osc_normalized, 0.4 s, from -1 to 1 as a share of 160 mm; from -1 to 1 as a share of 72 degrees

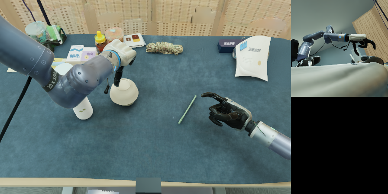R 362 -176 161, -4 81 58, 91 27 -31, 88, tips -17 75 137, -23 150 142, -35 75 101, -46 77 80, -64 76 77. L 461 107 186, 0 -1 -100, 94 -33 1, 89, tips 5 72 141, 14 151 145, 28 73 100, 37 82 77, 52 86 66. Camera 3 -3 715, 57 4 -82, 6 -100 -1

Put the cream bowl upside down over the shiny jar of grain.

[0.000, 0.000, 0.000, 0.000, 0.000, 0.000, -0.92, 0.000, 0.000, 0.000, 0.000, 0.000, 0.000, 0.000, 0.000, 0.000, 0.000, 0.000, 0.000, 0.000, 0.000, 0.000, -0.048, -0.028, 0.076, 0.000, 0.000, 0.000, -0.98, 0.000, 0.000, 0.000, 0.000, 0.000, 0.000, 0.000, 0.000, 0.000, 0.000, 0.000, 0.000, 0.000, 0.000, 0.000]
